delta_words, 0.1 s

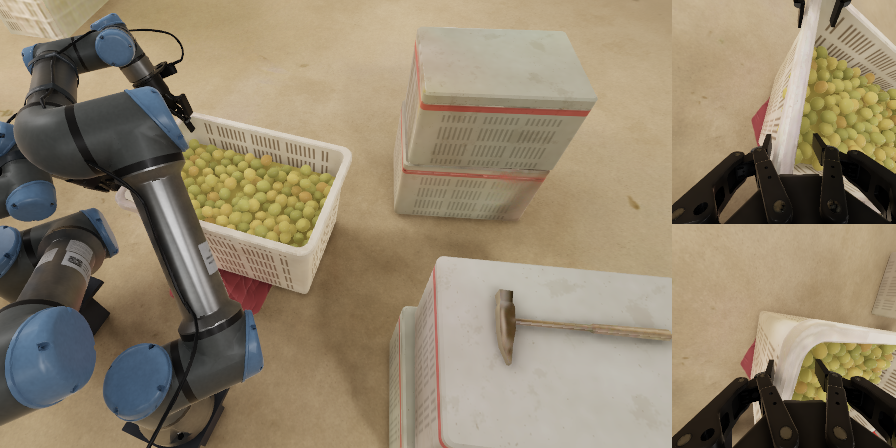R -438 799 885, 38 90 -23, 91 -40 -5, 56. L -512 795 673, 40 85 35, 91 -41 -6, 56. Camera 1073, 0 82 57, 100 0 0

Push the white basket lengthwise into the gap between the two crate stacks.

R right 1 up 4 near 1 tipaway 0 open 1 L right 3 up 2 near 2 tipaway 0 open 1
